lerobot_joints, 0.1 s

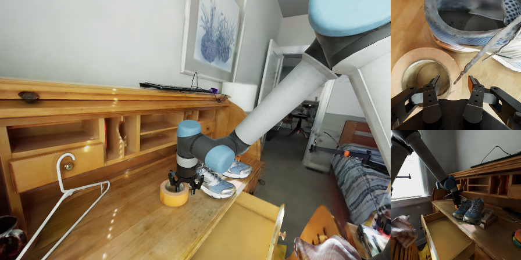R joints -187 -60 115 -154 -102 52, 584 11 177, 13 -23 -96, -87 -50 0, 49. Camera 258 460 571, 55 -80 -24, -81 -58 10
{"j1.pos": -187.1, "j2.pos": -59.7, "j3.pos": 114.6, "j4.pos": -154.1, "j5.pos": -101.9, "j6.pos": 51.9, "grip.pos": 57}

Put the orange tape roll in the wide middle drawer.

{"j1.pos": -187.4, "j2.pos": -58.6, "j3.pos": 114.7, "j4.pos": -155.2, "j5.pos": -101.7, "j6.pos": 51.6, "grip.pos": 58}
